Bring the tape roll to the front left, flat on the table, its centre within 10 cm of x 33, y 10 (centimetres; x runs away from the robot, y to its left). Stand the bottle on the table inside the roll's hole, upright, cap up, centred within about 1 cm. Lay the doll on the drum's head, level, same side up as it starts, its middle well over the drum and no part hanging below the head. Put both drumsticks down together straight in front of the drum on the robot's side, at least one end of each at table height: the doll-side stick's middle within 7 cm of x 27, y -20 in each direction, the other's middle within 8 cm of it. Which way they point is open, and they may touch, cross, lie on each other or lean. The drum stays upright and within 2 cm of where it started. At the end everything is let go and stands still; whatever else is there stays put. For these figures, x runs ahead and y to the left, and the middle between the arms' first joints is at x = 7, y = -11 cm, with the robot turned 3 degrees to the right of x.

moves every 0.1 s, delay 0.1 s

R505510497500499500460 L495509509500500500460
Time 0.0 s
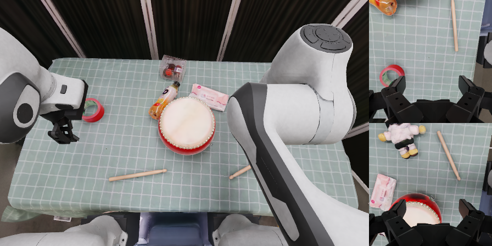C568 R546634306501600501501501400085e545550187 L418635305500600498501498400085e420548190

R510519494500498501460 L491518519500500500460
R514526493500496502460 L487525526500500500460
R513524493500495502466 L488523525500499500470
R512522494500494502475 L488519523500499500481
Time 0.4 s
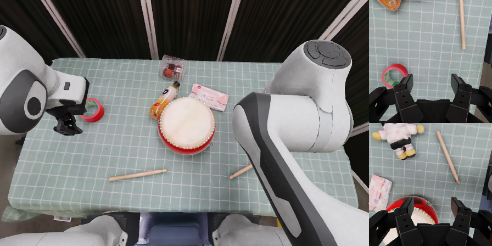C568 R549642304499600500505500400055e545550187 L414642312500600498501498400057e420546198

R512523494499494502485 L488520523500500500491
R513525494499494502500 L488522525
R513524494499494501500 L488522524
R512524494500494502500 L488521523501499500500
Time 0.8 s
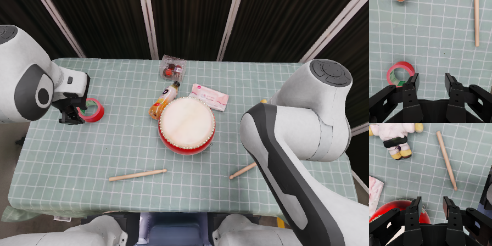C568 R554651301496600499513499401035e547549188 L410651321500600498502498400043e419543212

R512524494500494502500 L488521523
R513524494500494502500 L489522524
R513524494499494502500 L489521524
R512524494499494502500 L488521525
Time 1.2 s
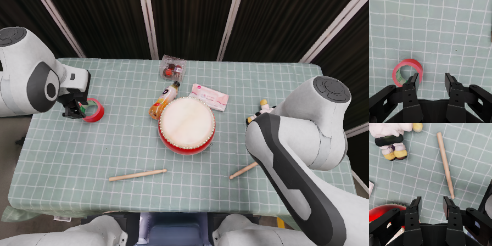C568 R559661298493600498522500402035e548548192 L405660330500600499503499400043e418542226

R513524495500494502500 L488521524500499500500
R512524495500494502500 L489522524
R513524493500495502500 L489522524
R513524494499494502500 L489522524
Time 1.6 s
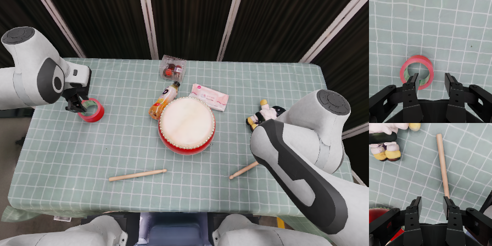C568 R563670295490599497530500405035e550546198 L400668340499600499504499400043e417544240

R513524494499494502500 L488521524501499499500
R513524494499494502500 L489521524
R512524494500494502500 L489522523
R510522494500495501500 L490520522
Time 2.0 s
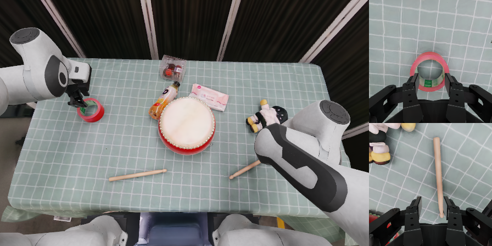C568 R569680292488599495538500408035e552544207 L396677349500600500504500400043e415548253

R509519496500496501500 L492517519
R507514497500497501500 L493513515
R504508499 L496507508
R503506499500499501500 L497506507
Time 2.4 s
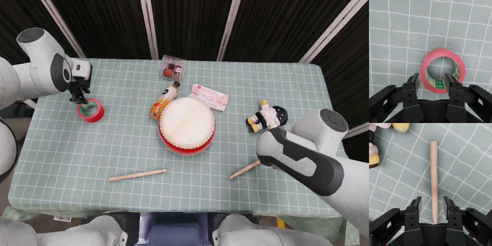C568 R572687290487599494543500410035e554543215 L392684355500600500504500400043e414553262

R503507499 L498506507500499500500
R505509498499499500500 L497508509
R504508499 L497508508
R502505500500499500500 L497505506
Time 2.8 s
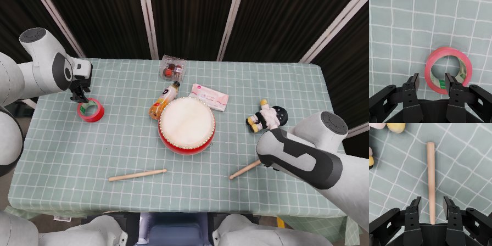C568 R573690289487599493544500410035e555542219 L391687358500600500505500400043e413555266

R502505500 L498504505
R503506499500499501500 L498505506
R502506499 L498506506
R502503500 L499504504
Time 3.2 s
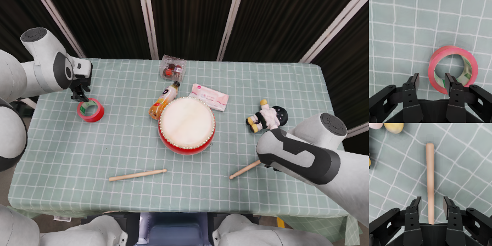C568 R574692289486599493545500410035e555542221 L390688360499600500505500400043e413556267

hold
hold
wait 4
R497511500 L500509499
R495519501 L500517499
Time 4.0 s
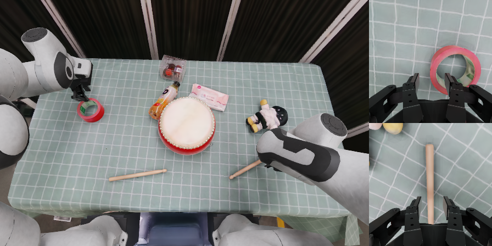C568 R574692289486599493545500411035e555542223 L390689361500600500505500400043e413557269

R495523501 L500521498
R497513501 L500512499
R499507501 L500506500
R499508500 L500507500
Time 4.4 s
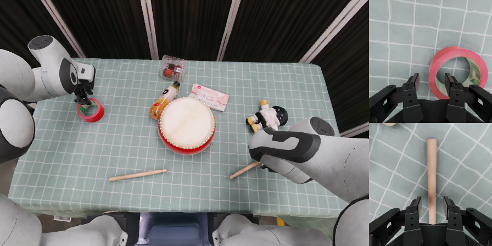C568 R573699289486599493545500411035e555543234 L390695360500600500505500400043e412559272

R499511499 L500510500
R499511500 L500510501
R500507500 L500507501
R499507500 L500506500
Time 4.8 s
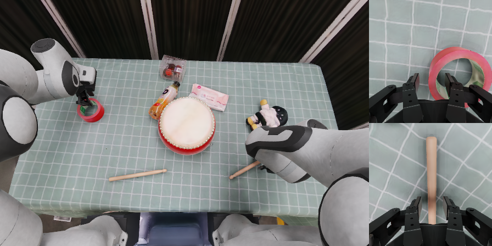C568 R572703288486599493545500411035e553544239 L390698360500600500505500400043e412561274

R499508499 L500507500
R499507500 L500506500
R500504501 L500503501
hold
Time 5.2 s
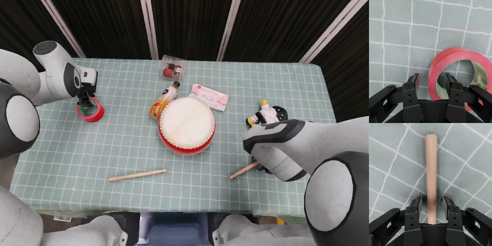C568 R572705288486599493545500411035e552545244 L390700360500600500505500400043e412561275

hold
hold
hold
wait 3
R500500500500499500464 L500500500500500500460
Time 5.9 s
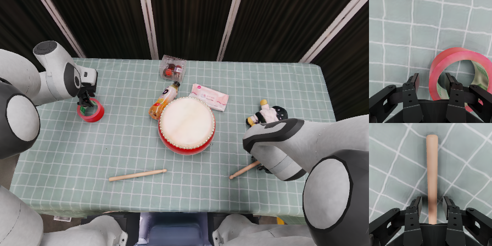C568 R572705288486599493545500411035e552545244 L390700360500600500505500400043e412562275

R500500500500499500464 L500500500500500500460
R500500500500500500469 L500500500500500500461
R500500500500500500479 L500500500500500500471
R494484498500500500486 L503488496500500500481
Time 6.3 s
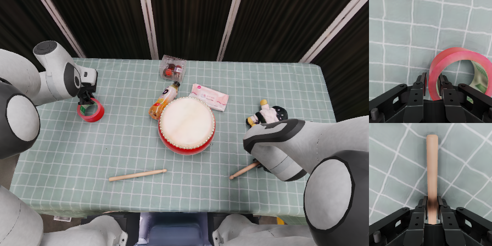C568 R572705288486599493545500411014e552545242 L390700360500600500505500400017e412561274

R489470497500500500486 L506477492500500500486
R478469492496500499486e511491435 L511474483500500500486
R472479487492501499490 L513481478500500500486
R468495488488500496490 L515493475
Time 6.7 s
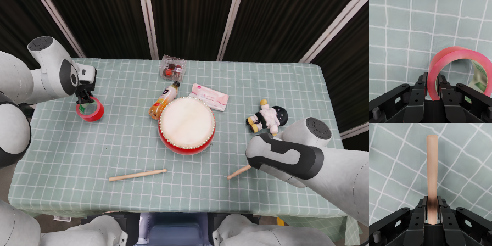C568 R566696286486598490545497411014e555542226 L393693356501600500505500400014e413557268

R468497492488500496490 L516496476
R469496490489501496490 L517495475
R470496490489501497490 L517496474
R468498490490501497490 L516498475
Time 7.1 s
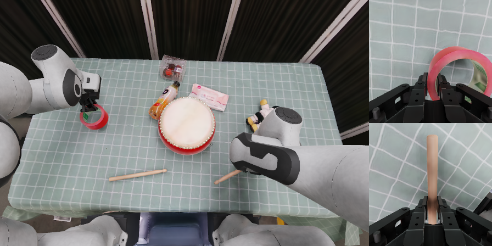C568 R553695281491596474543480412014e552542226 L400691346501600499505499400014e416552261

R467499490491501497490 L516498476
R468500491493501498490 L517499476
R468499490494501498490 L517498475
R468499490496501498490 L517499474
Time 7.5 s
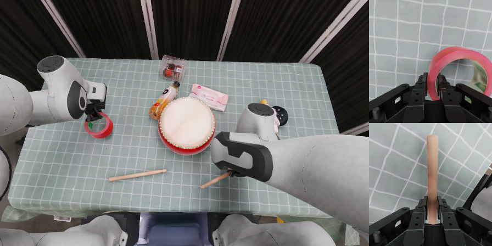C568 R540695277494592463541468415014e549542229 L407691337501600499505499400014e417548254

R467499490497500498490 L517499475
R467499490499500499490 L517500475
R468499490500501499490 L517500476
R468500490502501499490 L517500475
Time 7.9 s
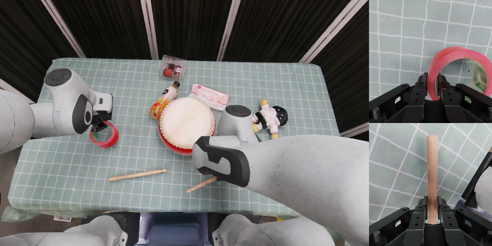C568 R527695273496591459540464416014e546542230 L414692326501600499505499400014e419546247

R467500489503501499490 L517500475
R467501489504501499490 L517502475
R468502489504501499490 L516503476
R481501494 L509502486
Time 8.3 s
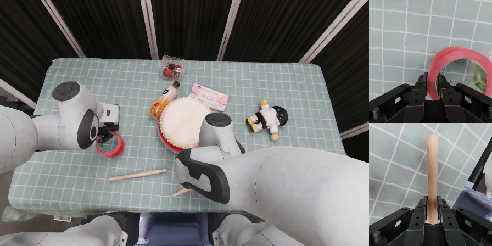C568 R513695269497593463538467414014e543542228 L420693316501600499505499400014e420544241

R484503495502501500490 L508503489
R485504496 L507504490
R480505493502500500490 L509506487
R486503495 L506504492
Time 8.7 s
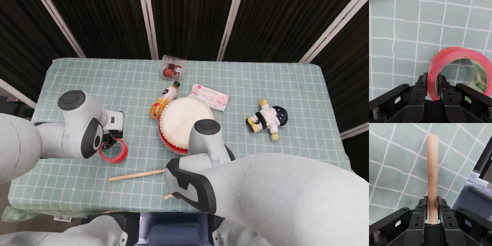C568 R506696267497594466538470412014e541542228 L424694311500600499505499400014e421544240

R494506500 L502504497
R498509500 L502506498
R497511500 L502509497
R496508500 L503508498
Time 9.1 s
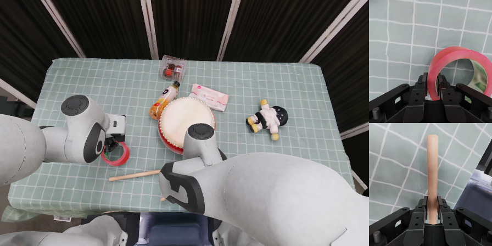C568 R504699266497594467537470412014e538543231 L425697309500600500505499400014e421544241

R496506500 L502506499
R497506499 L502505498
R497507499 L502506498
R497505500 L502505498
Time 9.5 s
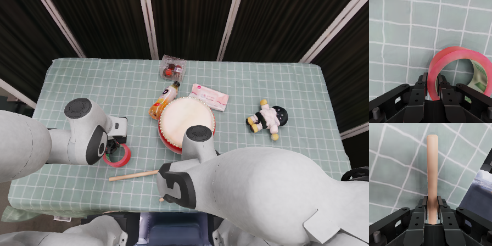C568 R503702266497594467537470412014e535543235 L425699309500600500505500400014e421545244

R498502501 L501502499
hold
hold
hold
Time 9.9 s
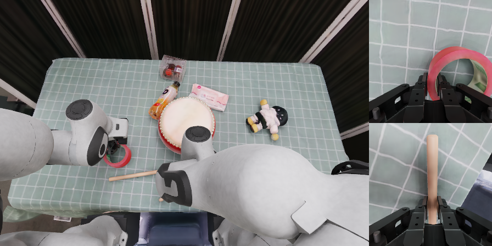C568 R502703266497594467537470412014e533544236 L426700309500600500505500400014e422545245

hold
R500499500500500500522 L501500500500500500540
R500500500500500500522 L501500500500500500540
R498483505501500500521 L497486501500500500540
R497466510501500500512 L492473502500500500540
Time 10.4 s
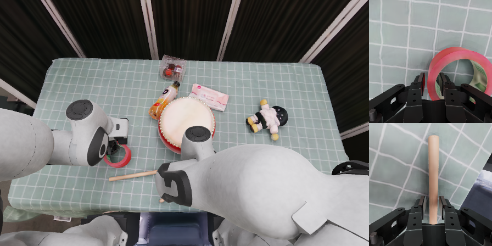C568 R502703266497594467537471412029e534544235 L426700309500600500505500400030e421545244

R485467510503502499500 L486468504500500500540
R476482506504503497500 L483475504500500500540
R468500502506503496500 L480485506499500501532
R467500505506504496500 L479485507499500501522
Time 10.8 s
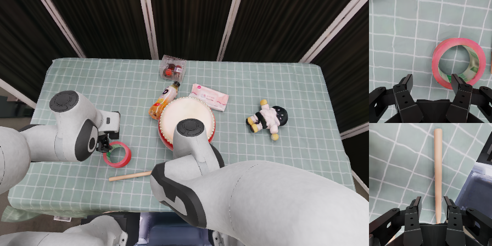C568 R494692269497596472534474410036e541542226 L421689310500600501506501400067e420542232

R469498507507504497500 L477484508499501500513
R469499506506503497500 L477485508
R467501505507504497500 L477488508
R469501506507504497500 L477488509
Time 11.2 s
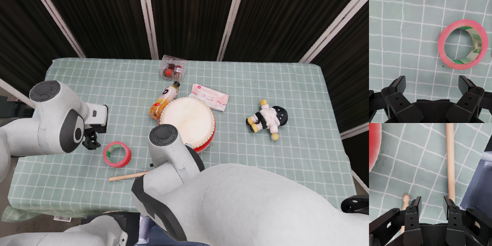C568 R481691271500598481529482406036e535543228 L412683314500600500505500400085e418542228

R469500507507504497500 L477488508
R468500505506504497500 L476488507
R467500506506504497500 L476488508
R467501506507504497500 L476489508
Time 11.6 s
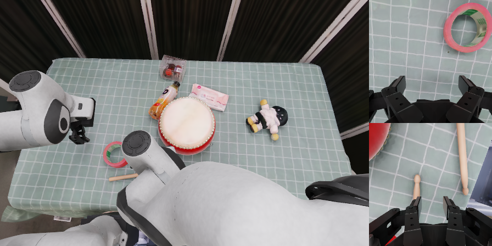C568 R468691274503599490522489403036e530544232 L403678317501600500505500400085e417542228

R481501504504502498500 L485493505
R484501503504502498500 L487495504
R485500504504503498500 L488495505
R478500504504502498500 L484493506
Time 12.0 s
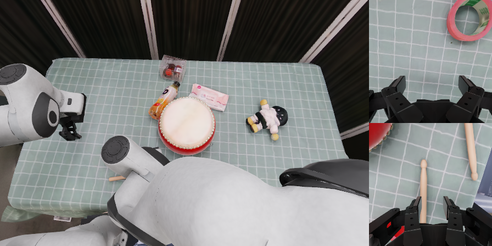C568 R459690275505600496518495402036e526545235 L396675320501600500505500400085e416542228

R487502501 L489496503
R492502503501501499500 L493498502
R492501503 L493498502
R489501502502501499500 L491497503
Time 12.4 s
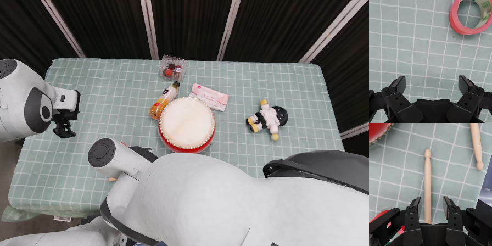C568 R454690276507600499517498401036e523546237 L393673321501600500505500400085e416542228

R490501501 L492498502
R493501501 L493498503
R493501502501500499500 L493498503
R493501502 L493498502
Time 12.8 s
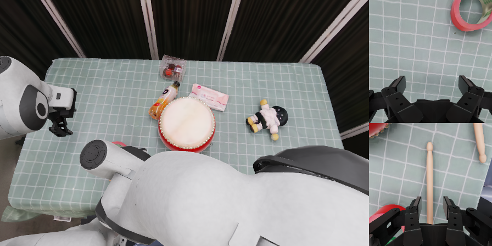C568 R450690276507600500516499401036e521547238 L390672322501600500505500400085e415542228

R493501501 L494499501
R496501501 L496499501
L498500501
hold
